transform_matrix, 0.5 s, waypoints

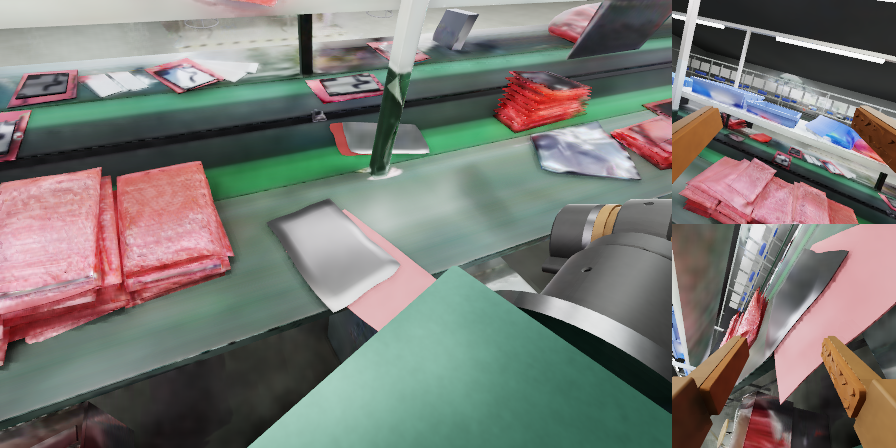R 178 -382 49, 98 12 -16, -7 -54 -84, 41. L 225 494 651, 96 -2 28, -10 -95 30, 72. Base. Head -41 50. Camera 90 -41 612, 47 -47 -75, -65 -76 6
right matrix: 0.190 -0.075 0.979 0.178 -0.836 -0.535 0.122 -0.382 0.515 -0.841 -0.164 0.049; gripper: 0.041
left matrix: -0.264 -0.104 0.959 0.225 0.315 -0.949 -0.016 0.494 0.912 0.298 0.283 0.651; gripper: 0.072
base: 0.000 0.000 0.000
head: -0.714 0.873

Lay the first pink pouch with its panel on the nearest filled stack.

right matrix: 0.128 -0.046 0.991 0.171 -0.961 -0.252 0.112 -0.379 0.244 -0.967 -0.076 0.035; gripper: 0.040
left matrix: -0.264 -0.105 0.959 0.226 0.315 -0.949 -0.017 0.493 0.912 0.297 0.284 0.651
base: 0.000 0.000 -0.001
head: -0.714 0.872
